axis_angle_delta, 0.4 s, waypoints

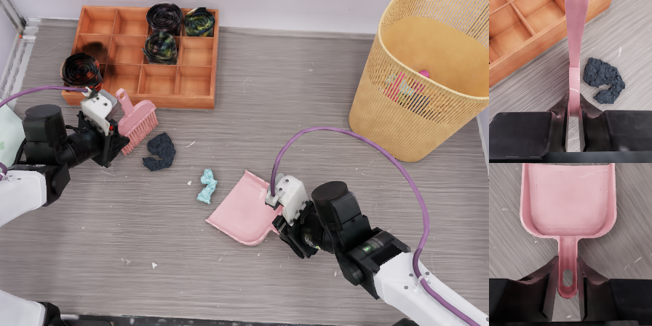R 219 -117 59, 38 59 -72, 83 -55 -2, 25. L 401 232 66, 71 -50 -49, -57 -82 1, 10. Camera 4 -33 863, 40 1 -92, 5 -100 2

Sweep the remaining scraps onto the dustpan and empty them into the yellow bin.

right position: 0.2 0.5 -0.1; rotation: -0.03 0.22 0.97 0.8; gripper: 0.0
left position: 0.0 0.0 0.0; rotation: 0.42 -0.49 0.77 0.1; gripper: 0.0
